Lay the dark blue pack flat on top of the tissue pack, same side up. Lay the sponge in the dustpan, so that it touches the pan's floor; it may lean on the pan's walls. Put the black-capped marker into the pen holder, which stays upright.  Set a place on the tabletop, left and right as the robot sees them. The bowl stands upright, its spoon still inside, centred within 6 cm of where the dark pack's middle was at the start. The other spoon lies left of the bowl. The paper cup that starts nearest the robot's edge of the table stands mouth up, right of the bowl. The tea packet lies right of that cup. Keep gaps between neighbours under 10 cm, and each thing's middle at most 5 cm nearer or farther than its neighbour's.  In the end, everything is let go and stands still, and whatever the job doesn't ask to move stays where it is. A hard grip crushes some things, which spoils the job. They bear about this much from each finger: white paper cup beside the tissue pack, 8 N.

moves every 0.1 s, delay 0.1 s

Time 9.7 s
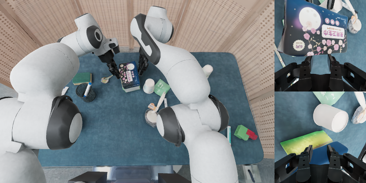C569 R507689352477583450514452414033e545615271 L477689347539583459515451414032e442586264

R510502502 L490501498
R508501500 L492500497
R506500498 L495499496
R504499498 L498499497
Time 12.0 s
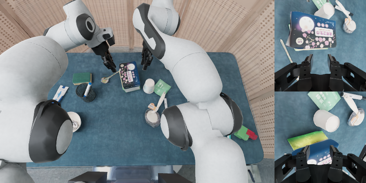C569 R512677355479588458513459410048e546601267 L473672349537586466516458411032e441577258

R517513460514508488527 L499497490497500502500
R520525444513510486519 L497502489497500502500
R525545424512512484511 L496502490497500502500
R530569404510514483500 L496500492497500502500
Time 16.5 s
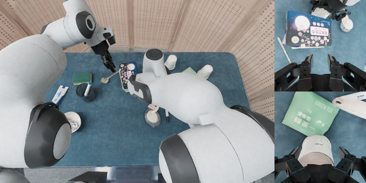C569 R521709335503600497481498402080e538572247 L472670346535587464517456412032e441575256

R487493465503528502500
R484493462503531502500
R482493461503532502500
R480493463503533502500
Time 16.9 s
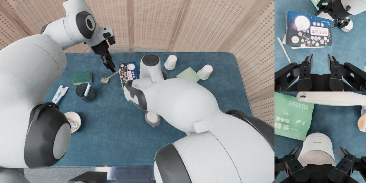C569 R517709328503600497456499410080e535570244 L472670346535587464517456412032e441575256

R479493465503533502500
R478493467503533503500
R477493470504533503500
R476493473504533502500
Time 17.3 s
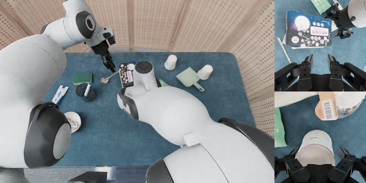C569 R510709320503600497430500429080e531567239 L472670346535587464517456412032e441575256

R475493475503533502500
R475493479503532502500
R475494482503530503500
R485494486503521503500
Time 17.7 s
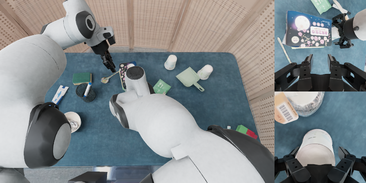C569 R501709314503600498412501453080e527566235 L472670346535587464517456412032e441575256

R494495490503513503500
R501495493502508503500
R504496495502505503500
R504496495502504503500
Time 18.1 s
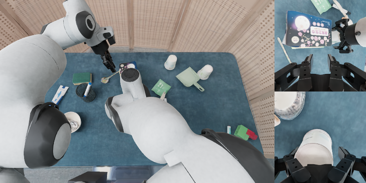C569 R498709313503600498407502464080e525566234 L472670346535587464517456412032e441575256

R503496494502503503500
R502496494502502502500
R501495494
R499496496
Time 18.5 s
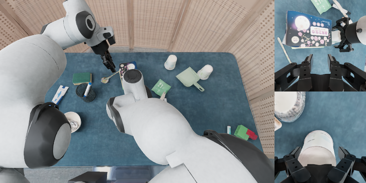C569 R499708312501600499406501467080e526566233 L472670346535587464517456412032e441575256

R498497498
hold
hold
R500502502
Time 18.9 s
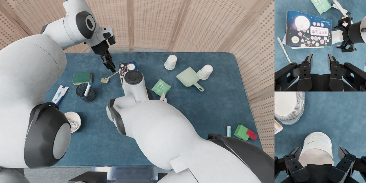C569 R499707311500600500406500467080e526564232 L472670346535587464517456412032e441575256

R500502502
R500502502
R500502502
R500502502
R500502502
R500502502
R502490502 L497510506502497503500
R503477503 L493519512503495506500
R505461503 L486538522509486517517
R506447502 L480553529513478527517
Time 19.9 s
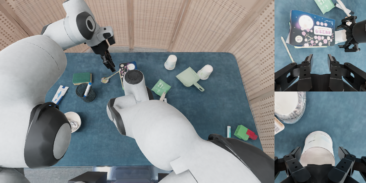C569 R499705312500600501406501467080e527563231 L471672349533589468521460411034e442575256

R514434499 L480563529517473532514
R522427497 L484566525519471532506
R541428495 L491557515516477525500
R556433492 L493548507512482518500
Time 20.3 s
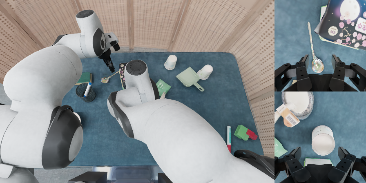C569 R502690315500600502406501467080e534557225 L466690359512599490550486415050e448577257

R554460489 L493529502507489511500
R545485486 L491514502504493506500
R528500485497498500500 L491503502503495504500
R515505486497497499500 L491498502502496503500
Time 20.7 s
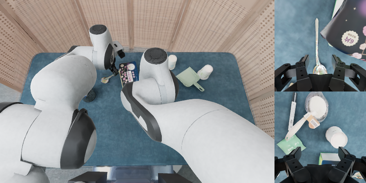C569 R516677316499600502405500470080e544552218 L466700359503600498559497419050e453579257

R506503490498496499500 L494497501501497503500
R503499494499496499500 L496498499501497503500
R502498496500496499500 L498498499500498502500
R502497496500496499500 L499499498
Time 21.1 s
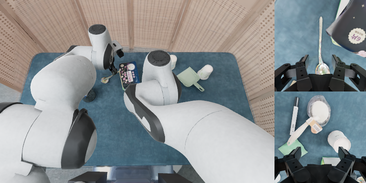C569 R518679313500600500405500470080e544552218 L464700360501600500561499420050e454579257

R502497496500497499500 L500499498
R503497497 L499500498
R503497497
R503497498
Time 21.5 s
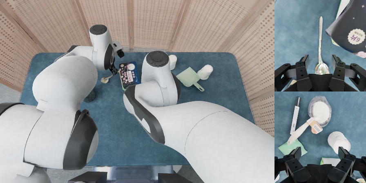C569 R518679313501600500406501467080e545551218 L464700360500600500561500421050e454579257

R502498498
hold
hold
hold
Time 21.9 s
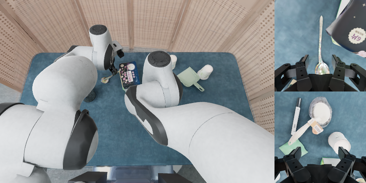C569 R518678313500600501406500467080e546551217 L464700360500600500561500421050e454579257

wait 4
L500512501
L499525502500501500500
L500532502
L501536505
L502535507
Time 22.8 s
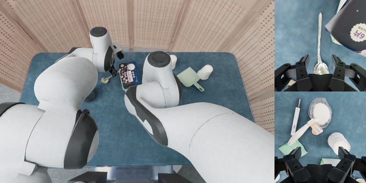C569 R518678312500600500406500467080e546551217 L463703358499600499561500421050e455580257

L502531508
L502522510
L502514511
L502509511
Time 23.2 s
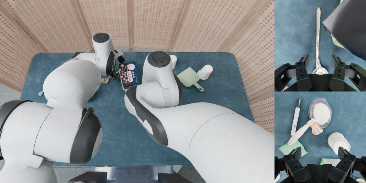C569 R518678312500600500406500467080e546551217 L463710357498600498561500421050e455583259

L502507512502501498500
L503507511
L502507510
L502507508
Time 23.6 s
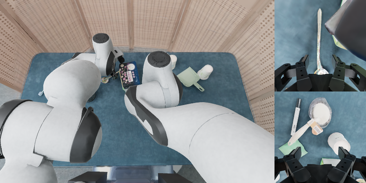C569 R518678312500600500406500467080e546551217 L463710359499600500561501420050e455584260

L502505506
L502503503500500499460
L502500501500500499460
L502498500500500499460
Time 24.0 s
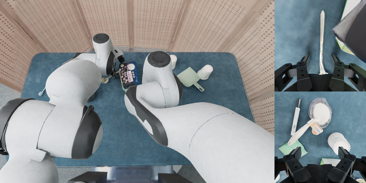C569 R518678312500600500406500467080e546551217 L463712361499600500560501420042e455586261

L501498499500500499463
L500498498500500500471
L500498498499500500480
L500498498499500500488
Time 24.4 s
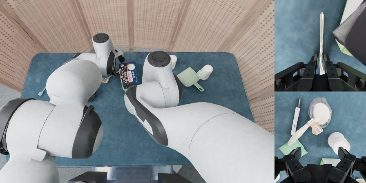C569 R518678312500600500406500467080e546551217 L464712361500600500560500420009e455586261

L499499497499500500493
L499499497499500500493
L499499497499500500493
L500499497
L500499497
L500499497
L500499497
L500499498
L500499498
L500499498
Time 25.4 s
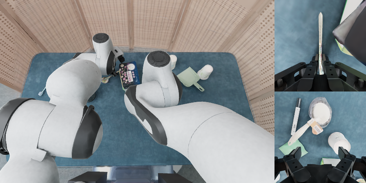C569 R518678313501600500406501467080e545551217 L464712361500600500560500420007e455586261

hold
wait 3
L499487500
L499476500
L498454499
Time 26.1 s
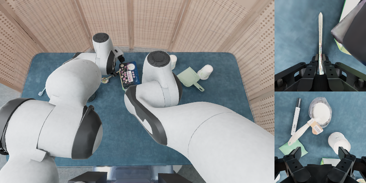C569 R518678313501600500406501467080e545551217 L464711360500600499560499420007e455585261

L495437497
L487422490
L479414482
L469417467
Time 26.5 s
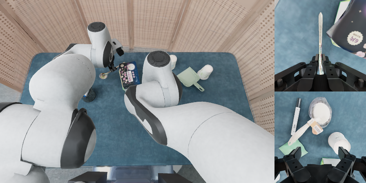C569 R518678313501600500406501467080e545551217 L464695361503600499560498420007e452577255

L462423455501500503493
L457438440501500503493
L455450428
L459463416500504503493
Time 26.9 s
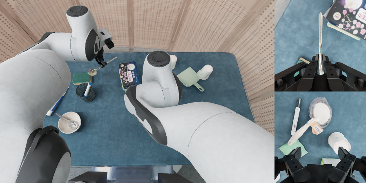C569 R518678313501600500406501467080e545551217 L454671352502600500561499421007e446563242

L464471409500507503493
L473479403499518503493
L481484400500528502493
L491490399499540502493
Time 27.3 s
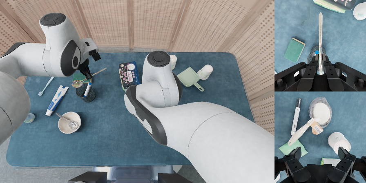C569 R518678313501600500406501467080e545551217 L443662329500600497553498415007e437551221

L498494399499547502493
L509500400498555501493
L517504402497560501493
L527510406496565500493
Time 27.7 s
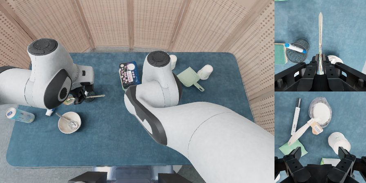C569 R518678313501600500406501467080e545551217 L442661301497600493508494400007e428546199

L533514411496567499493
L541522419495568498493
L545529426494568498493
L545542438494565498493
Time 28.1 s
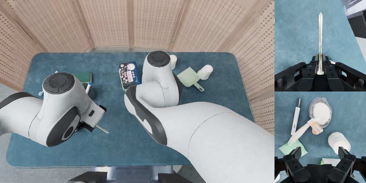C569 R518678313501600500406501467080e545551217 L453665275494599489444487418007e420548183

L545553448494563498493
L538568464495556497493
L531580475494551497493
L520584487495540498493
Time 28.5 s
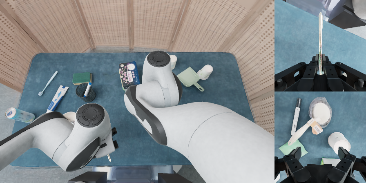C569 R518678313501600500406501467080e545551217 L466679258490599487406487468007e419548186

L511584496495531499493
L505571502497518501493
L502557506498510501493
L502542509500504501493
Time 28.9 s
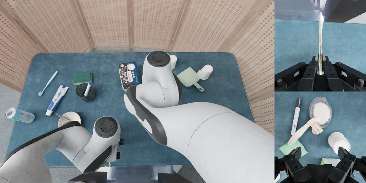C569 R518678313501600500406501467080e545551217 L469700253488598486401488499007e434546203

L504532511
L505521511
L505514510
L505509509
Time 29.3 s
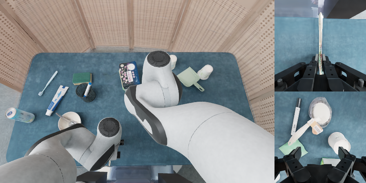C569 R518678313501600500406501467080e545551217 L469708254487598484401487501007e444548212

L505506508
L505505507
L505506507
L504506505501500500517
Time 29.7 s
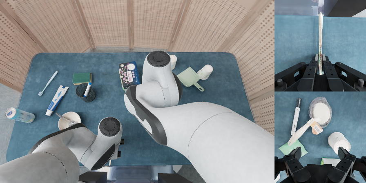C569 R518678313501600500406501467080e545551217 L469708255487598485401487501007e445549213

L502505504501500501517
L500503503500500501516
L499501502500500501508
hold
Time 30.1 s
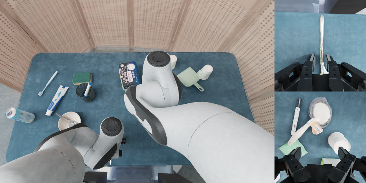C569 R518678313501600500406501467080e545551217 L470710256487598486401487501024e448550214

hold
L500498499
L500498499
L500498499
L500498499
L500498499
L500498499
L500498499
L500498499
L500498499
L500498499
L500499498
